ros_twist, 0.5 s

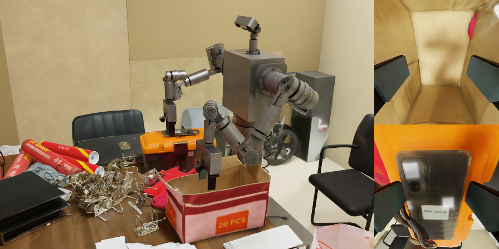R 372 -147 204, 0 7 -100, -15 -99 -7, 82. L 398 405 193, 3 0 -100, -1 -100 0, 82. Camera 942 1680 934, -32 -88 -34, -94 34 0

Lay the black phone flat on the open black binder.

right_twist: {linear: {x: -0.003, y: -0.002, z: 0.002}, angular: {x: -0.01, y: 0.00, z: 0.01}}
right_gripper: {position: 0.082}
left_twist: {linear: {x: 0.000, y: 0.000, z: 0.000}, angular: {x: 0.00, y: 0.00, z: 0.00}}
left_gripper: {position: 0.082}
